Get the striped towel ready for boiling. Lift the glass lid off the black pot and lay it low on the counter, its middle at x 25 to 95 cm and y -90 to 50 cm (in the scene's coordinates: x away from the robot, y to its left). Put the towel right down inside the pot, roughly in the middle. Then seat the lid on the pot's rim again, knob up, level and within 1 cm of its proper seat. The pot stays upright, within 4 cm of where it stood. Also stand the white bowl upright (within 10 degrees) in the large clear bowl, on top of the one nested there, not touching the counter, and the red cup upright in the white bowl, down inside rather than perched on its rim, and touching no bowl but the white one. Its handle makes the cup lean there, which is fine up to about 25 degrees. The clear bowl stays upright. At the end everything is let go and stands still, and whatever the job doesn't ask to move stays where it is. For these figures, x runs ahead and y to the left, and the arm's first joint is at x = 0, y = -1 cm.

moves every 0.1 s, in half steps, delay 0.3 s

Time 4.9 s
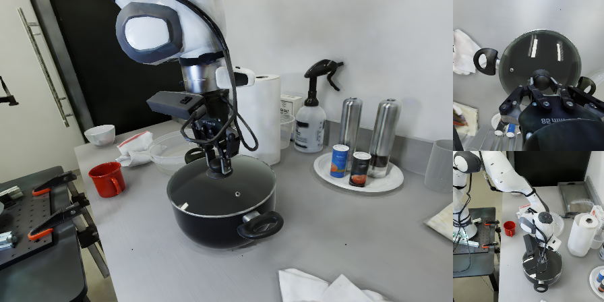C526 R490562357500600500432500573046e395426357

R496498500
R496498500
R496498500
R496478500
R496458500
R491434511
R486410522
R467416555
R449432586
R427456622
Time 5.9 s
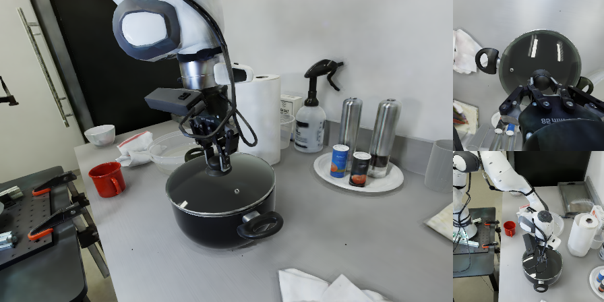C526 R489556358501600500431501572046e392423356

R410476644
R404486657
R406488658
R412488655
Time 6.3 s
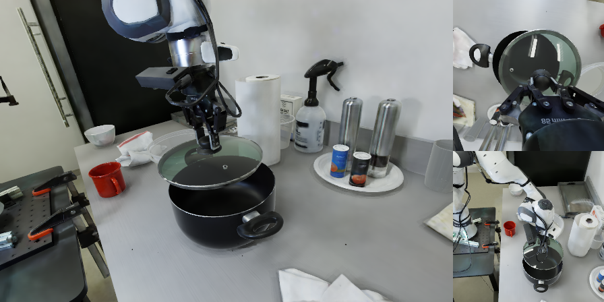C526 R481551373500600500431500572046e385419357

R416486653499506497490
R419486652500506496490
R422486652500506496490
R422486655500506496490
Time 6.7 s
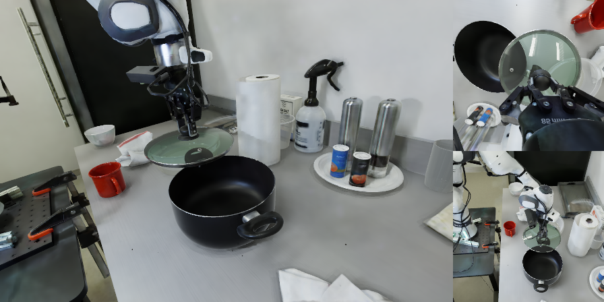C526 R465552398498600500430499572046e379417360

R422486655499506497490
R426486657499506497490
R429486659498504496490
R435486665498504496490
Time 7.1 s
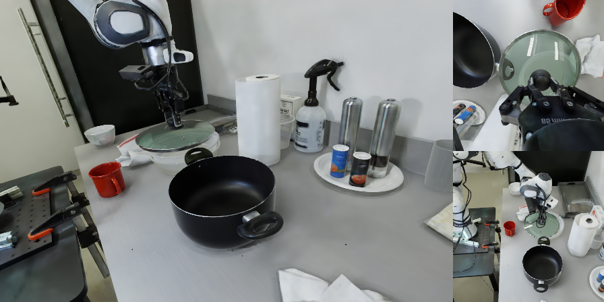C526 R450552421498600500431498572046e375417365

R435490668497506498490
R436496670497506498490
R436498670496506500490
R435500672493506500490
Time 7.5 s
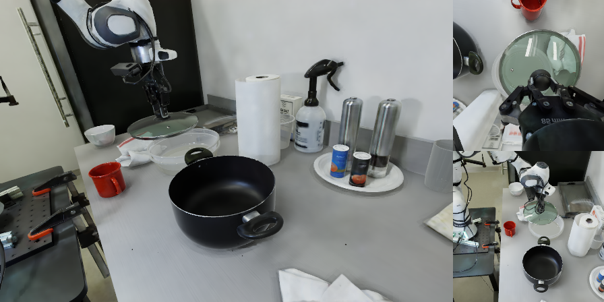C526 R435551445500600502430498572046e371418371

R434500674493506500490
R434500677493504500490
R435502679494504498490
R433508678494504498490
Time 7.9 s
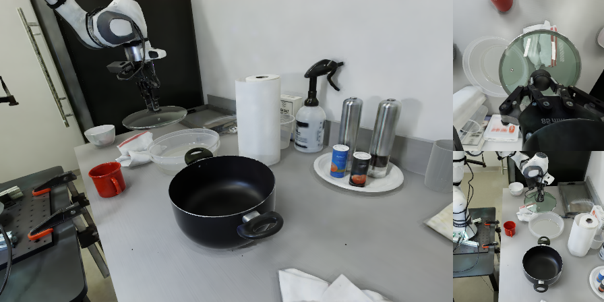C526 R420550471499600503431498572046e370422381

R432516680494506498490
R434540677492506497490
R437562673492506497490
R450596648492504497490
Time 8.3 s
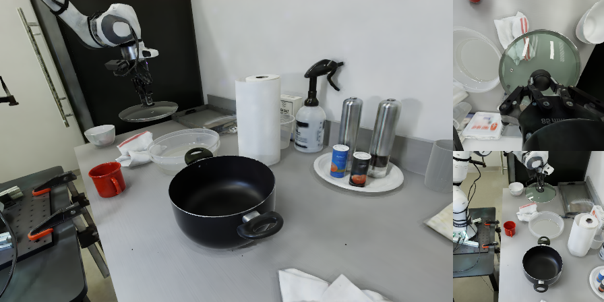C526 R408549492499600503430497572046e368429392

R462624626492504497490
R483642586493504496490
R498646558493504496490
R507624540496504495490
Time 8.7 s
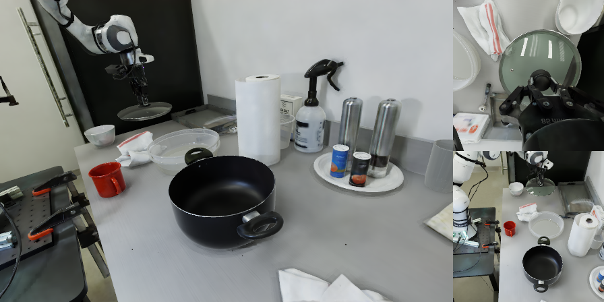C526 R397559512498600502431497572046e367443405

R510598533498504496490
R510566528499504494490
R510544525
R509530523
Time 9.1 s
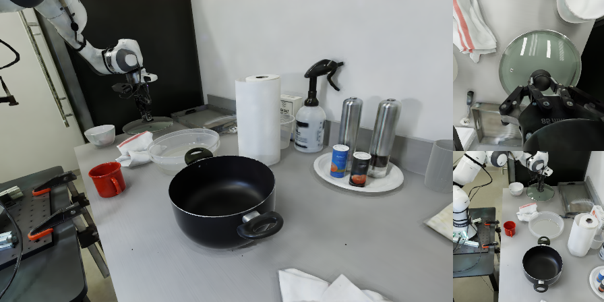C526 R395579516498600500431499572046e368456413

R509526520
R508520517
R508516517
R507514514
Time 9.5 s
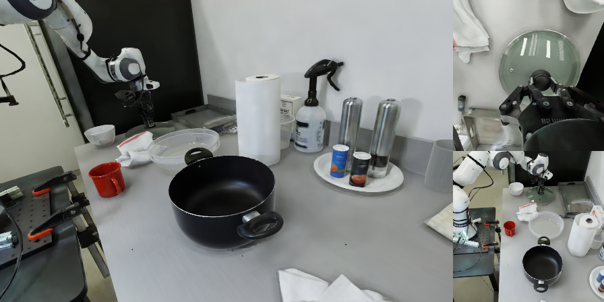C526 R395584517498600500431499573046e369461416

R507512514
R507512514
R507512514
R507512512498502496536
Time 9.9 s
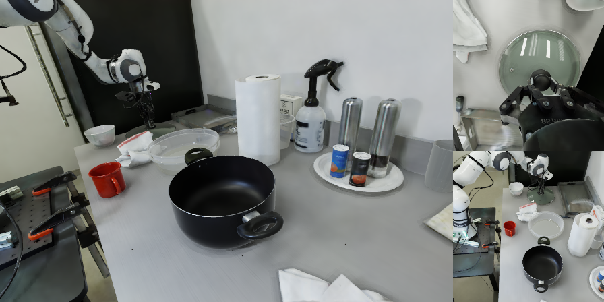C526 R396584518498600500431499573046e369463416

R503510507498500496536
R502506501498500499536
R499508494496500500529
R498510489496500500520
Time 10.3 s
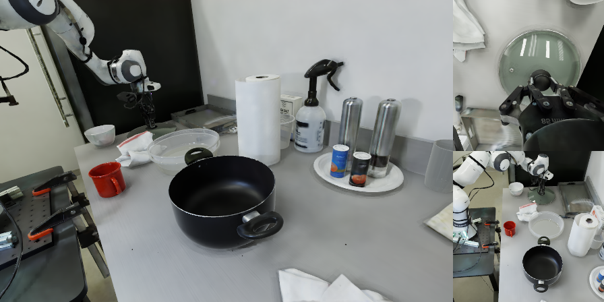C526 R397585520500600501432499573052e369464417

R498512489497500501511
R498510492
R497506493
R498500496
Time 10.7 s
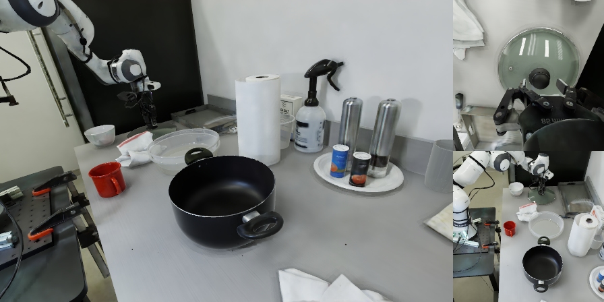C526 R397586520500600500432500573082e368465417

R499498497
R499496497
R499496497
R499496497
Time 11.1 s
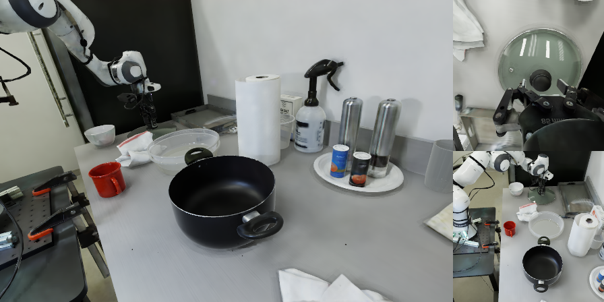C526 R397586520500600500432501573082e368465417

R499496497
R499496497
R499496497
R498496499
R498496499
R499478497
R499460497
R498426492
R496402483
R497404448
R497416415496498502500
R499440364494494501500
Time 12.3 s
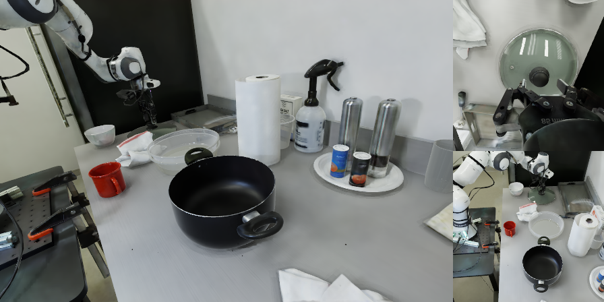C526 R397579521501600502432499573082e368460415

R499458331496490502500
R501466306497484501500
R500466293499480502500
R499462290500478500505
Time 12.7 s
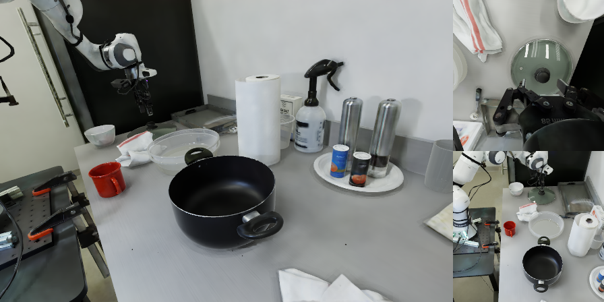C526 R398568505500600500432500573082e367444405

R498456292503478499505
R497456313503480499506
R498456332504482498500
R500462374504484498500
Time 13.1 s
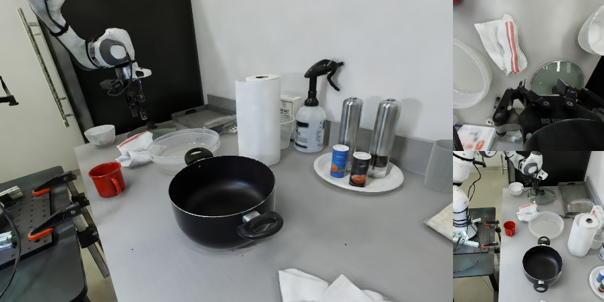C526 R399566480499600499428500569087e367430393

R502468408504486498500
R502476452502488497500
R506482483502490497500
R509488504502492497500
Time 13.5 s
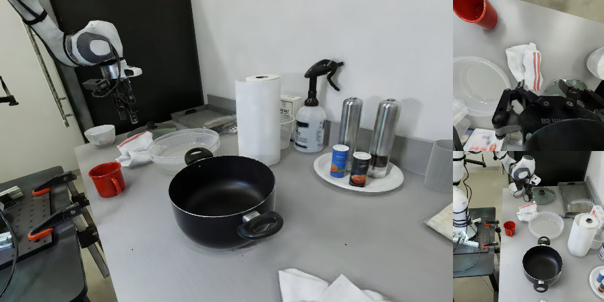C526 R398562457498600499425500566088e364419379

R511490512504492498500
R512492515504492498500
R514492516504492498500
R513494513502494497500
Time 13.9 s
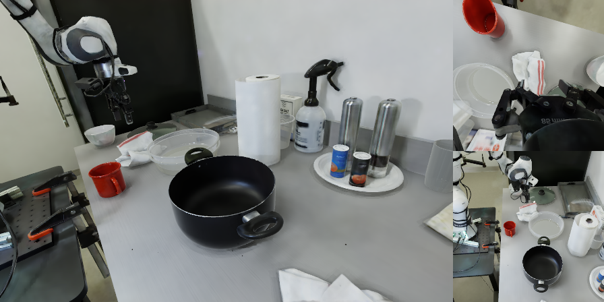C526 R397560453498600499424500565088e363417374

R510494511
R508496510
R505498508
R504500505
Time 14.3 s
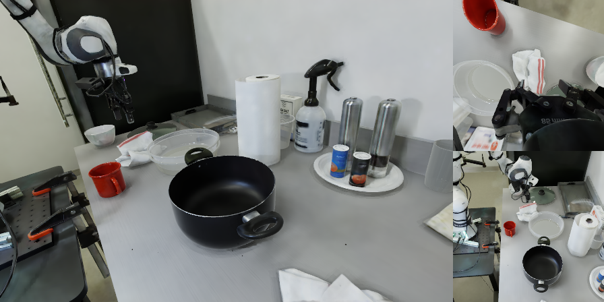C526 R398560454500600500422500563088e363417374

hold
hold
R498504499
R498504499
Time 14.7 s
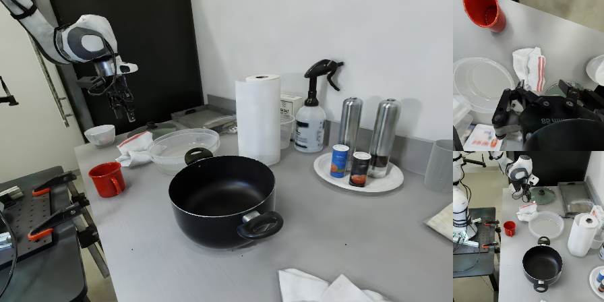C526 R399559455500600500422500563088e363417374

R497504501
R497504501
R497504501
R497504501
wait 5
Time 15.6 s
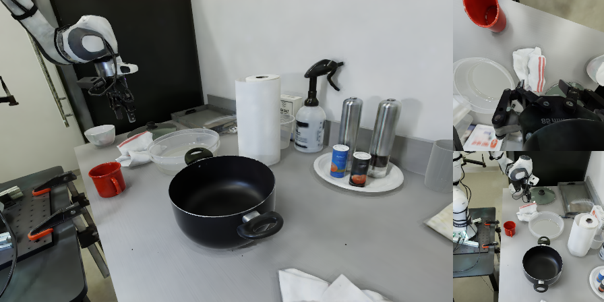C526 R399559455500600500422500563088e363417374

hold
hold
R499516497
R498532496500498500500
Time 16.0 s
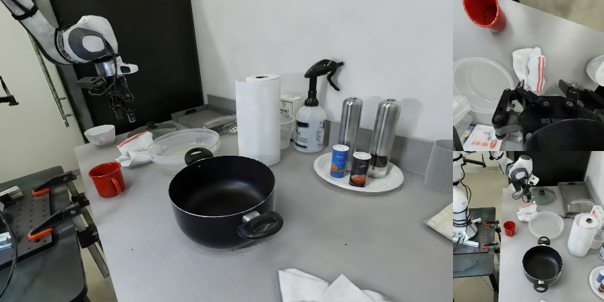C526 R399560455500600500422500562088e364417375

R496564495500494500500
R496590495503490499500
R498602496503490499500
R499604497503492499500
R503586499506494499500
R507566504506496499500
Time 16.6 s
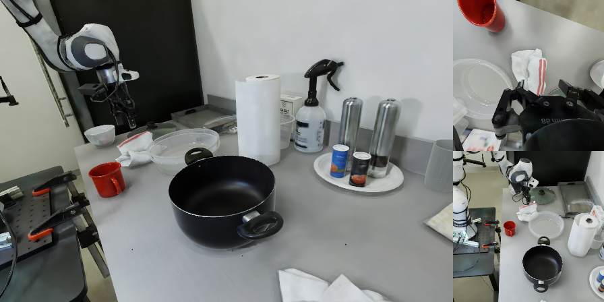C526 R398571454499600498420501560088e366421381

R509538508506496499500
R509518508506498499500
R509504508506498499500
R507500507506498499500
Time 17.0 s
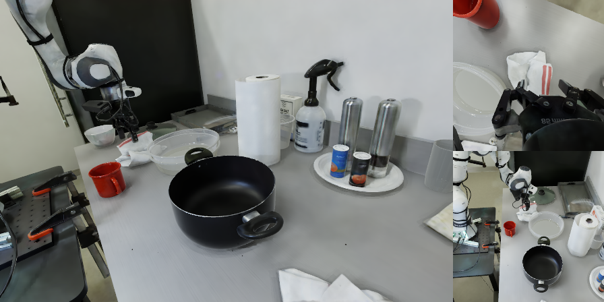C526 R397581452499600497420501559088e369425387

R507498507506498499460
R507500504506498499460
R505500503506498499460
R503502499503498499460
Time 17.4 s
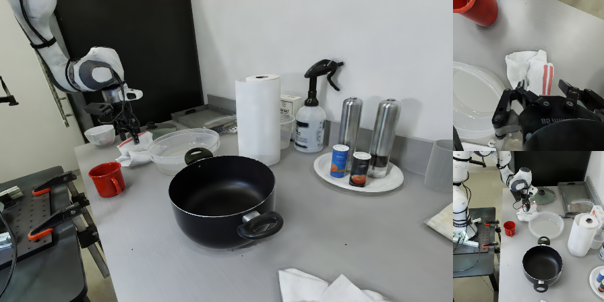C526 R398581453499600498419501559081e369427389

R499502497501500498460
R496502495500500500460
R496500495500500500460
R496500495500500500462
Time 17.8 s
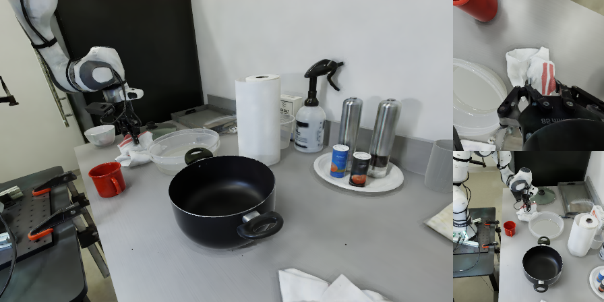C526 R399581454500600500419500559047e370427388

R497500493500500500467
R497500493500500500468
R499500494500500500468
R498500496
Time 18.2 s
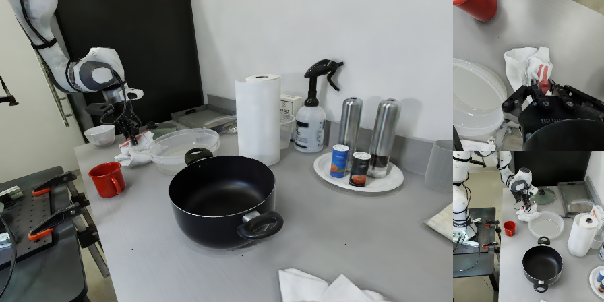C526 R398581454500600500419500558032e370427389

R498498496
hold
hold
hold
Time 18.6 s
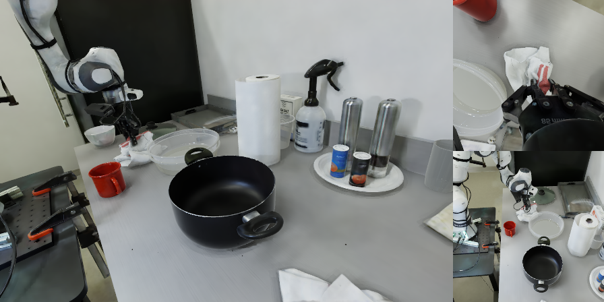C526 R398582454500600500419500558032e370427388

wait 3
R500478500
R502458501
R501414503
R501374503
R500330500
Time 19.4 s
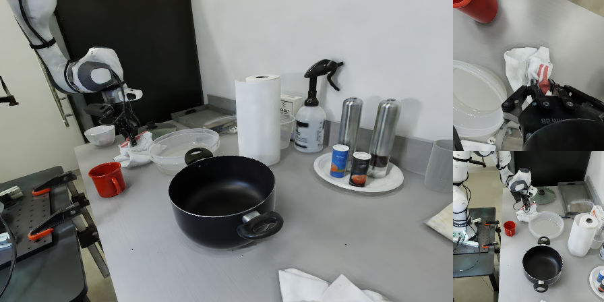C526 R398580453500600501419500558032e368424385

R498300499
R504290486
R510292473
R536324444499502502490
